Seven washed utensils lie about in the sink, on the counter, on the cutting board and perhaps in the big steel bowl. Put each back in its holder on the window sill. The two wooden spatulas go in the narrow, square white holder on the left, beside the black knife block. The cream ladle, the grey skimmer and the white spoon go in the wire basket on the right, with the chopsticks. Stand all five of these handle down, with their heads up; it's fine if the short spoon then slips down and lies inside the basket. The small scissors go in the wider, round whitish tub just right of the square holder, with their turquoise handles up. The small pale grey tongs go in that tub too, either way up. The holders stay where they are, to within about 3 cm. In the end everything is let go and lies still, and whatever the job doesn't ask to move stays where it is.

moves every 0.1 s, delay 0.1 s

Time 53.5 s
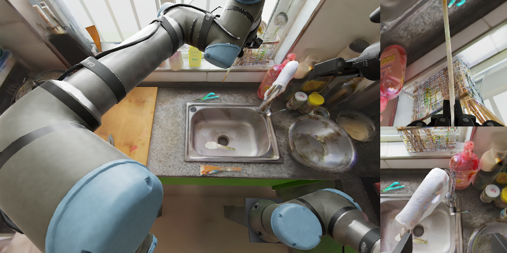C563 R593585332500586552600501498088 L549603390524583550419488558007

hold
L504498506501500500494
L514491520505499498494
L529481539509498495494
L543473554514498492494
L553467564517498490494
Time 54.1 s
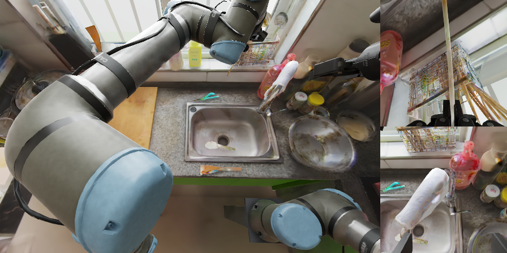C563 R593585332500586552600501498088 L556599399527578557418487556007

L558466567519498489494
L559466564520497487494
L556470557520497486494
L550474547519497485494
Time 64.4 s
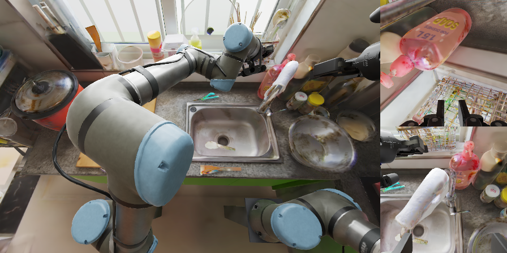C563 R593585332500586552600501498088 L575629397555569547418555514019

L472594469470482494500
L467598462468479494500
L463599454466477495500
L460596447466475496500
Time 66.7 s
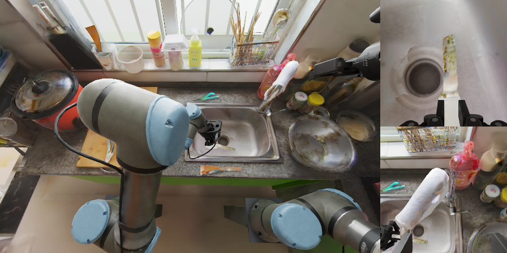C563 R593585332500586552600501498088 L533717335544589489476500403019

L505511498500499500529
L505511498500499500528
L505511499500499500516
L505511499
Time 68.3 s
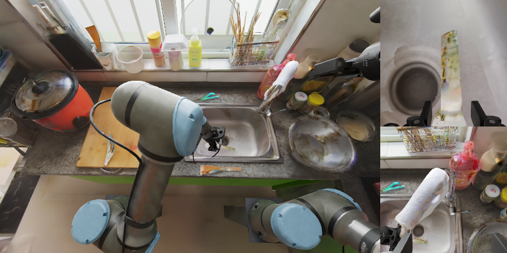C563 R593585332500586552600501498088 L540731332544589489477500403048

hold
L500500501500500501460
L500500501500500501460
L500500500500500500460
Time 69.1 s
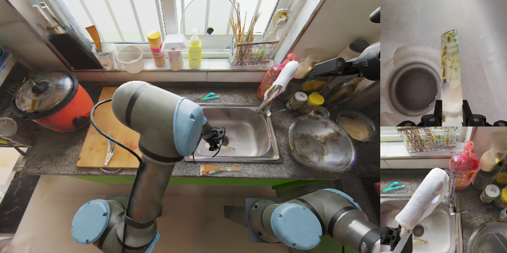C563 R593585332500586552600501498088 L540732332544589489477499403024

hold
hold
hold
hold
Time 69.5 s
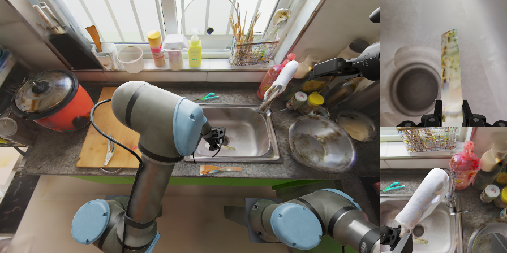C563 R593585332500586552600501498088 L540732332544589489477500403024

L498494500
L497488500
L496483501
L496483501
L496484501
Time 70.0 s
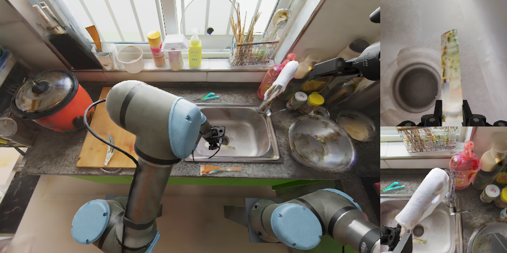C563 R593585332500586552600501498088 L539728333544589489477499403024

L496484501
L497484501
L497483501
L496483501
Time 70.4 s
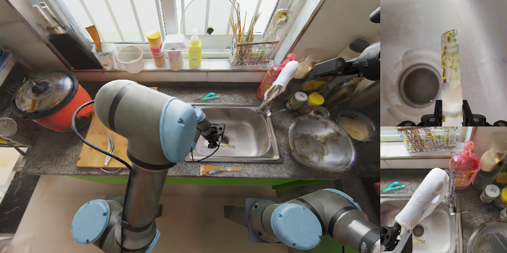C563 R593585332500586552600501498088 L538722333544589489477499403024

L496484501
L498490501
L500495500
hold
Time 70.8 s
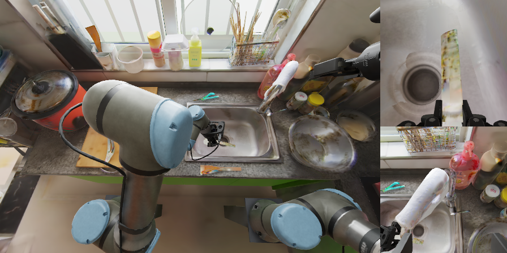C563 R593585332500586552600501498088 L537718333544589489477499403024

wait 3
L503495507503502500490
L510483525509506500490
L522463551518513500490
L533438574526519500490
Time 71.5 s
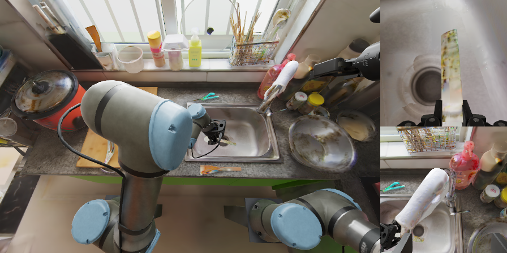C563 R593585332500586552600501498088 L539714339544590493472506404024

L542412587533524501490
L546387591537526503490
L531420558525517502490
L529408554526517503490
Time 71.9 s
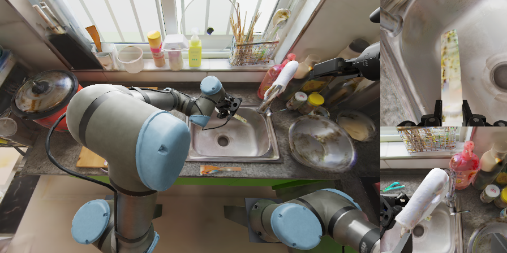C563 R593585332500586552600501498088 L553682368544588516447540425024

L530388552530519505490
L527399546526516505490
L522399533524514505490
L518392528525513506490
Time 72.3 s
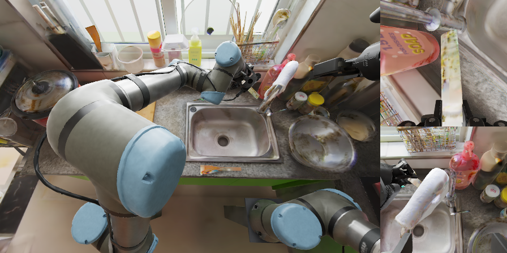C563 R593585332500586552600501498088 L563648385545582535432557454024

L516403524522512505490
L510418514518509505490
L507430509515507504490
L507428508516507504490
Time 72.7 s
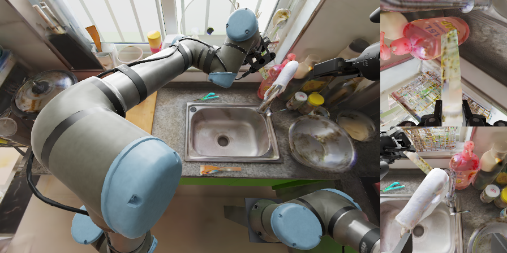C563 R593585332500586552600501498088 L568615393546574549423561479024

L502468502507503502490
L501492500
hold
hold
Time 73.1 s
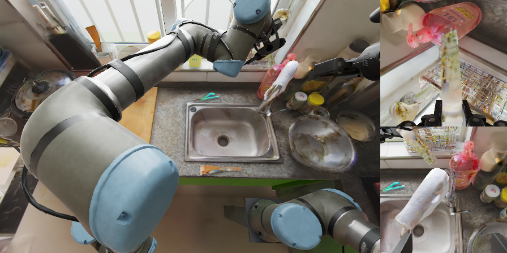C563 R593585332500586552600501498088 L569602394546570554421560488024

hold
L502498504501500501490
L506494514505502504490
L512490528510506509490
L518488541515509515490
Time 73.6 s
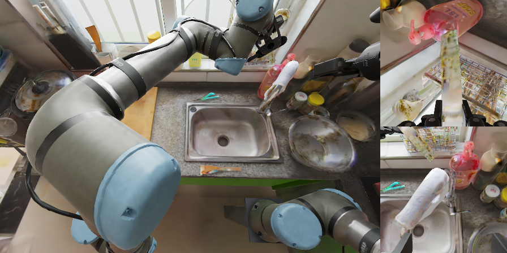C563 R593585332500586552600501498088 L570600397545569556419559492024

L521485548519510519490
L523484550521510522490
L522485549521511523490
L521487544519510524490
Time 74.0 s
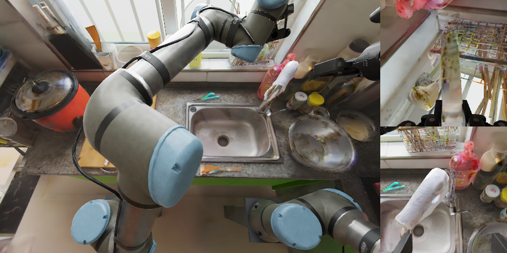C563 R593585332500586552600501498088 L578593414537564567408537515024

L517490538517509523490
L514492529515507520490
L510496522512505516490
L507499513507503510490
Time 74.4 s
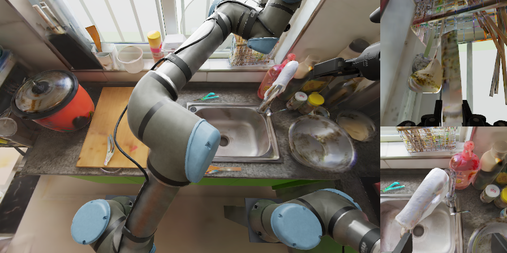C563 R593585332500586552600501498088 L584589427528557577405507530024

L503502506503501505490
L501503501
L501504500
L501503500
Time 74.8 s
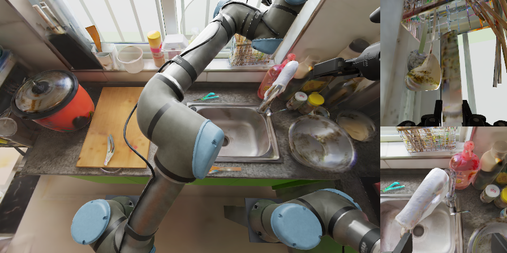C563 R593585332500586552600501498088 L585588429526555579405499531024

L500503501
L500502501
L500502501
hold
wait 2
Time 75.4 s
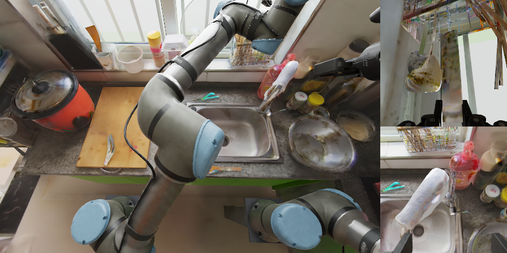C563 R593585332500586552600501498088 L585589429526555579405499531024

L500506500
L500512500
L500517500
L500514499
L499508499
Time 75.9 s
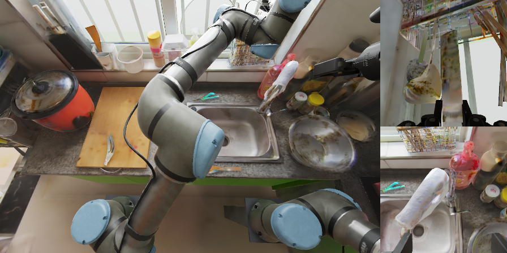C563 R593585332500586552600501498088 L585594429525555579405499531024

L499508499
L499509499
L499512499
L499512499
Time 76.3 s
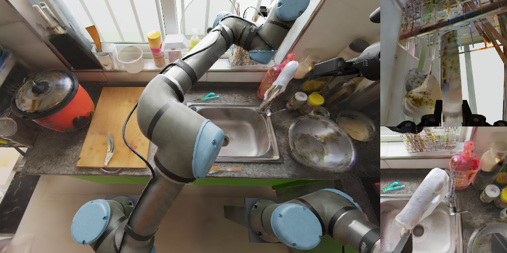C563 R593585332500586552600501498088 L585599429525555579405499531024

L500507499
L500508499
L500509499
L499515499
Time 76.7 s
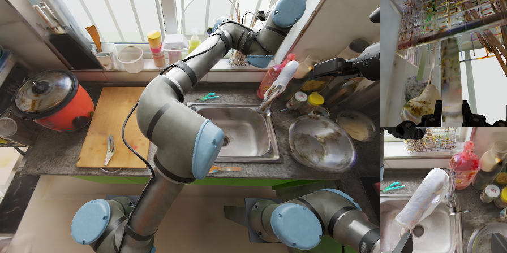C563 R593585332500586552600501498088 L585603429526555579405499531024

L500515500
L500511500
L500510500
L500514499
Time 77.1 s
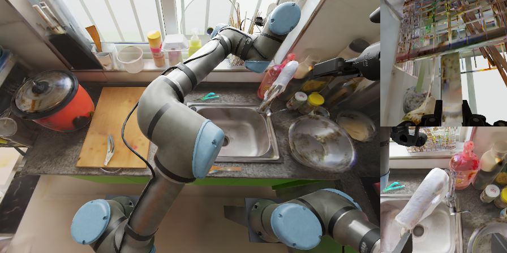C563 R593585332500586552600501498088 L585607429526555579405499531024

L500517500
L500518500
L500513500
L500513500
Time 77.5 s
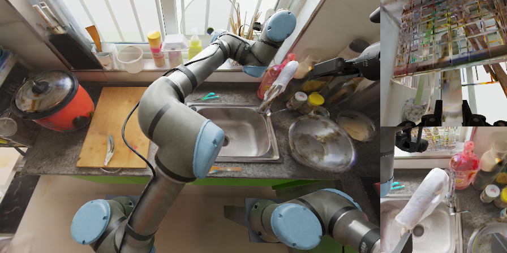C563 R593585332500586552600501498088 L585613429526555579405499531024

L500514500
L500518500
L500517499
L500512500
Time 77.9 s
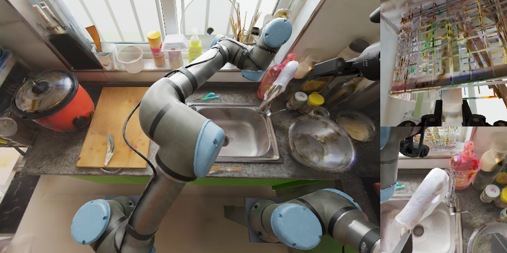C563 R593585332500586552600501498088 L585618429526555579405499531024

L500509500
L500506500
L500504500500500500514
L500502500500500500510
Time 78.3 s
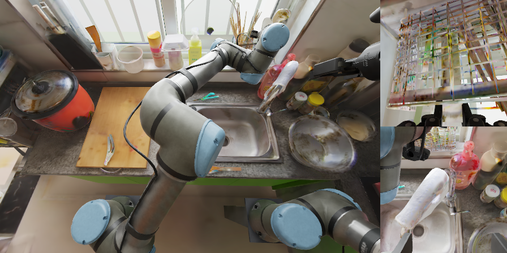C563 R593585332500586552600501498088 L585621429526555579405499531024

L500501500500500500510
hold
hold
hold
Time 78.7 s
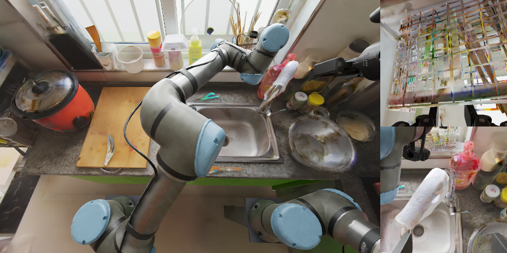C563 R593585332500586552600501498088 L585621429526555579405499531033

hold
hold
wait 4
L498497495
L497493490
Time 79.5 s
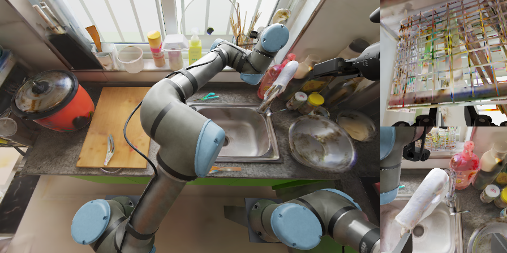C563 R593585332500586552600501498088 L585621429526555579405499531033

L496490489
L497487488
L497488488
L497488488
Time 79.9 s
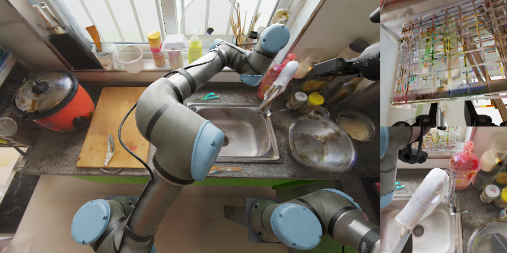C563 R593585332500586552600501498088 L583619425525555579405499531033

L497488488
L497488488
L497489488
L497488489
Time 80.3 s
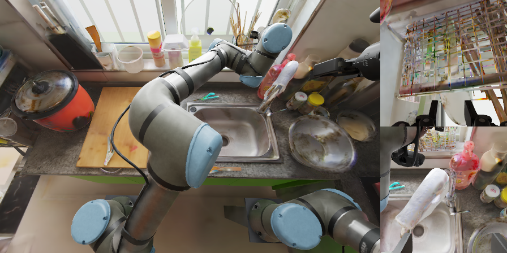C563 R593585332500586552600501498088 L582616421525555579405499532033

L497487488
L498487490
L499487493
L499485497
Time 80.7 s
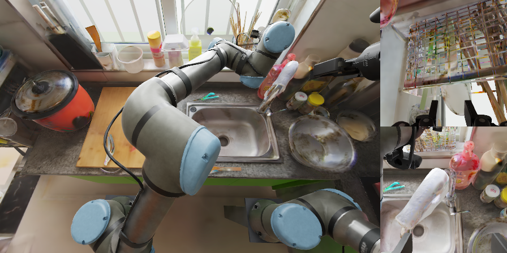C563 R593585332500586552600501498088 L581613418526555579405499532033

L500487498
L500491499
L500496499
L500496499
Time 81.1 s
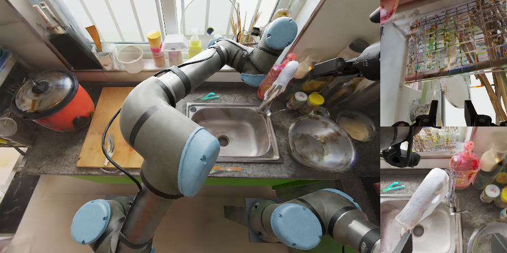C563 R593585332500586552600501498088 L581610417526555579405499532033

L500496499
L500496499
L501497499
hold
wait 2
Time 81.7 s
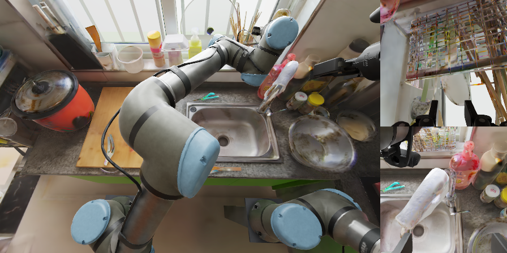C563 R593585332500586552600501498088 L581609417526555579405499531033

hold
L499501499499501501500
L495505496498502502500
L491510491497505505500
L485517485497507507500
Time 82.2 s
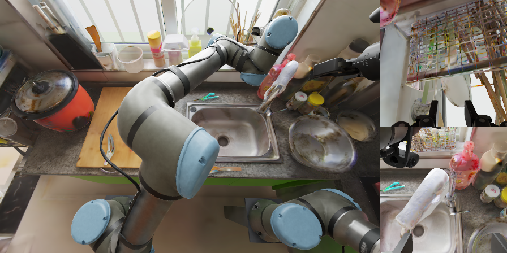C563 R593585332500586552600501498088 L580610416526557578406498533033

L480522479496510509500
L474527472495512510500
L469531465493515512500
L465535456493517513500
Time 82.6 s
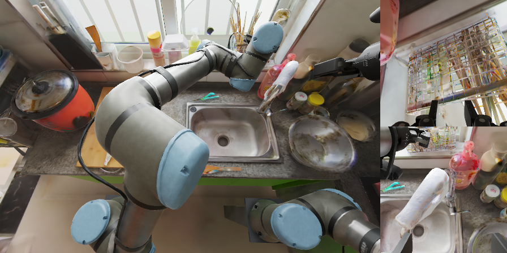C563 R593585332500586552600501498088 L573619408529564571412489545033

L462539448492518513500
L459542440492519512500
L456544432491520511500
L453547424491522510500
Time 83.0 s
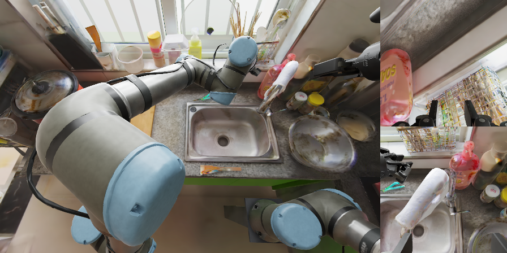C563 R593585332500586552600501498088 L559633388533576557427482566033

L453547418491522508500
L453546412491522506500
L454545408492522505500
L456544405492521503500
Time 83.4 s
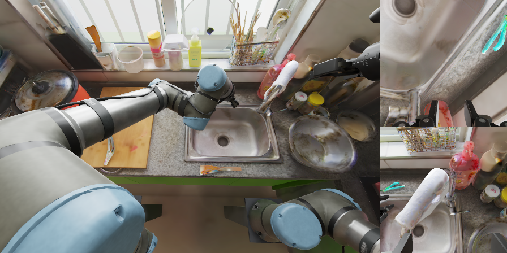C563 R593585332500586552600501498088 L541650358538585538450484585033

L459542406493520502500
L463539408493519500500
L466536411494518499500
L470533417494516498500
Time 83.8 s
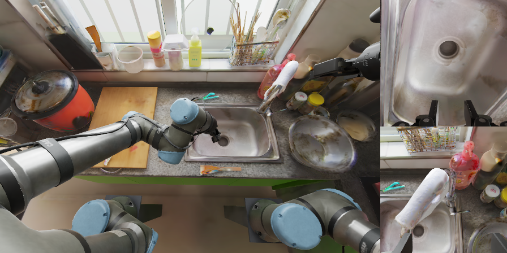C563 R593585332500586552600501498088 L526665324543588519474492596033

L475528425495513497500
L480524436496511497500
L484519447497509497500
L488514461498507498500
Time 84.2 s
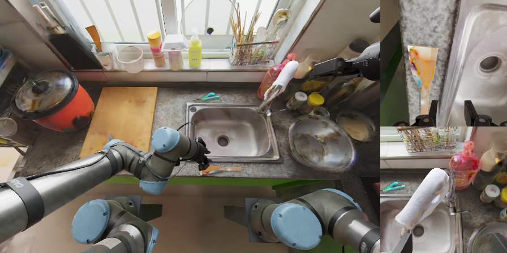C563 R593585332500586552600501498088 L517675297548587506490498599033

L493508476498504499500
L497504489
L499501497
hold
